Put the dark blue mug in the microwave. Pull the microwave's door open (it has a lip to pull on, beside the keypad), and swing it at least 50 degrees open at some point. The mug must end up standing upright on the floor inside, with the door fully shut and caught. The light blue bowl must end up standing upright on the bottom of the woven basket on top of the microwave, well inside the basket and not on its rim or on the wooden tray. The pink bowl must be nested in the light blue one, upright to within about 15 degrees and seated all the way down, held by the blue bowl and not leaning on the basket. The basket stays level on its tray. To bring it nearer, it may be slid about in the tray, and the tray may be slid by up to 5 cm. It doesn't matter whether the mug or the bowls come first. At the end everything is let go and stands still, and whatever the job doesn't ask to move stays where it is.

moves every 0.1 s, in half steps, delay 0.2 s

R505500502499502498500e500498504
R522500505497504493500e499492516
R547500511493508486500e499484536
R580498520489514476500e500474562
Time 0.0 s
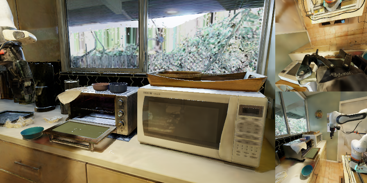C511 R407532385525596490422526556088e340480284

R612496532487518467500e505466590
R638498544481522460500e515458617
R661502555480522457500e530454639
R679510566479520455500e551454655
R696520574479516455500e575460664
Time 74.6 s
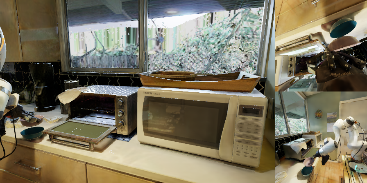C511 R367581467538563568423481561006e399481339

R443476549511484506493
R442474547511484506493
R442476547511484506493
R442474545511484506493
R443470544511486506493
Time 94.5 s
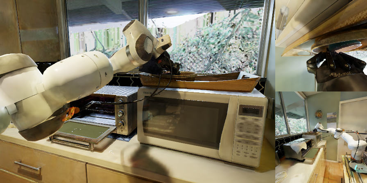C511 R552520460567560544450493586009e433523350

R502506504
R501506502
R501506502
R501504502501498497516
R501504502501498497516
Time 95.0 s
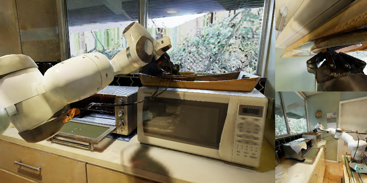C511 R552521461567560544450493586009e434523349

R501506502502498499516
R501504502502498499507
hold
hold
hold
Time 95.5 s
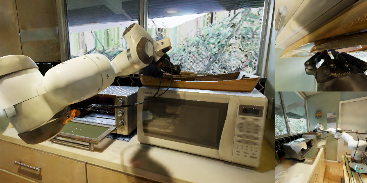C511 R553522461567559545449493586024e434523348

R498496501
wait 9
R495480498
R490464493
R484448490500500500540
R481440483498500501540
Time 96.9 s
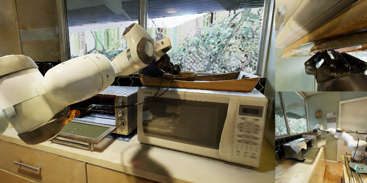C511 R552520461567558546449492586024e434523347

R469434471497502504540
R454432462495502504540
R441430455494500505540
R433430447494500505534
R449458458494500505526
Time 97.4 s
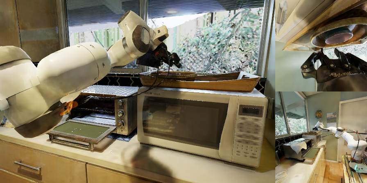C511 R547505458568556547449491585062e433517344

R466486470494502505517
R481508483494502505508
R488518493496500506500
R490516493496500506500
R494512492496500506500
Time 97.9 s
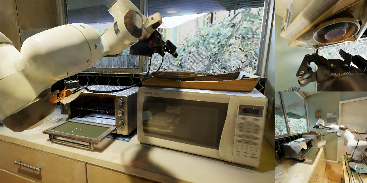C511 R542498454568557546449492586088e433511336

R496508491
R497502493
R497498495
R498496496
R497494499
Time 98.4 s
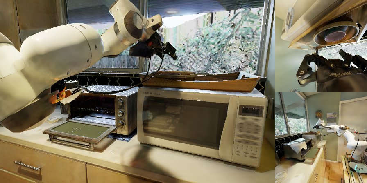C511 R541500453567559545449492586088e433511335

R498496501
hold
hold
hold
hold
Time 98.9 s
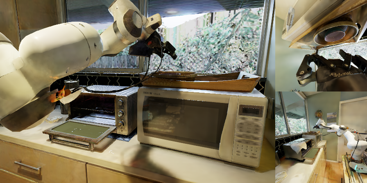C511 R541499453567559545449492586088e433510335

hold
hold
hold
hold
hold
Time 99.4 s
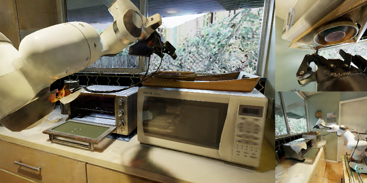C511 R541499453567559545449492586088e433510335

hold
hold
hold
hold
hold
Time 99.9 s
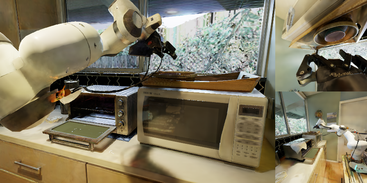C511 R541499453567559545449493586088e433510335

done
